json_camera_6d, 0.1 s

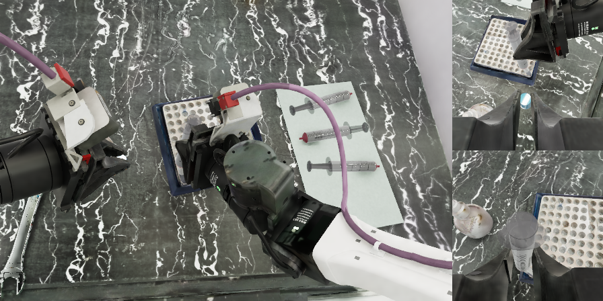R -58 -14 621, -54 -63 56, 83 -28 48, 21. L -131 9 498, 73 -24 64, 50 82 -27, 14. Camera 703, 14 -40 -90
{"right": {"position": [-0.058, -0.014, 0.621], "rotation": [0.150, -0.725, -0.673, 0.830, -0.277, 0.484], "gripper": 0.021}, "left": {"position": [-0.131, 0.009, 0.498], "rotation": [0.458, -0.518, -0.722, 0.501, 0.822, -0.272], "gripper": 0.014}}

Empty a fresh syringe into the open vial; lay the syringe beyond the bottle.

{"right": {"position": [-0.109, -0.080, 0.615], "rotation": [0.354, -0.869, -0.345, 0.690, -0.006, 0.723], "gripper": 0.000}, "left": {"position": [-0.131, 0.011, 0.499], "rotation": [0.456, -0.529, -0.716, 0.516, 0.812, -0.273], "gripper": 0.000}}
